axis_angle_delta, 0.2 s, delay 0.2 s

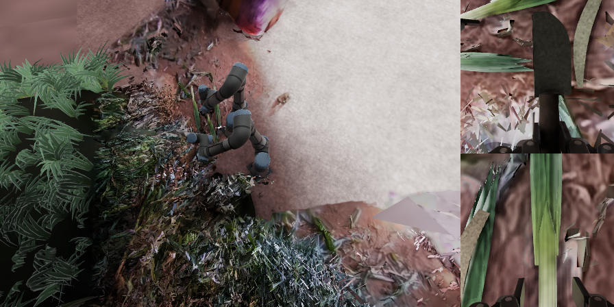R 110 -468 52, 10 33 -94, 97 -26 1, 51. L 333 -335 126, -16 -49 -86, 29 81 -52, 22. Camera 555 643 1993, -20 -33 -92, -85 52 0

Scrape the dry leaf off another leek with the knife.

right position: 0.1 0.8 -1.8; rotation: 0.96 0.15 -0.25 0.2; gripper: 5.1
left position: 0.0 0.0 0.0; gripper: 0.0
